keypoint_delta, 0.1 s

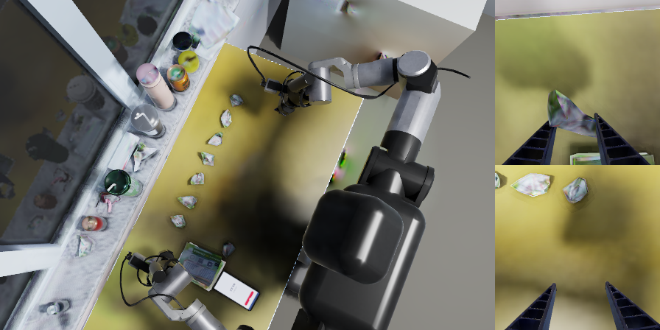R 111 1318 471, -42 90 12, 27 0 96, 57. L -317 1375 -97, -39 90 20, 46 -1 89, 44. Camera 1429, 0 98 18, 100 0 0

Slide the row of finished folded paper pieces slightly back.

R500500500499500496501500504 L494528488499501495503501502
